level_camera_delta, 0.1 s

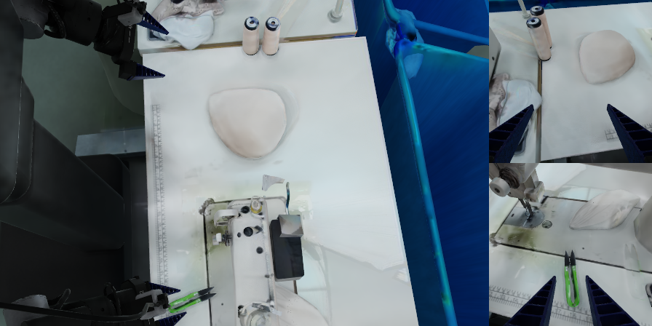R -128 994 8, 73 64 23, 31 0 -95, 43. L -177 947 529, 80 59 -4, -3 -2 -100, 103. Camera 1057, 0 96 28, 100 0 0

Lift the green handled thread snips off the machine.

R503518500500495500501
